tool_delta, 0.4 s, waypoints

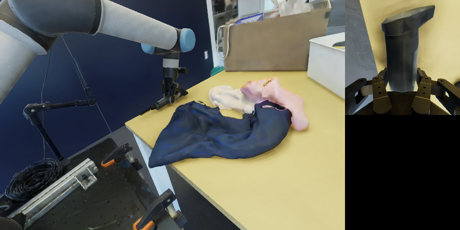R -100 347 779, -28 94 -21, 59 0 -81, 46. Camera 362, -11 49 86, 97 23 0

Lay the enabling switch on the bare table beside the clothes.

R503497509500500500460
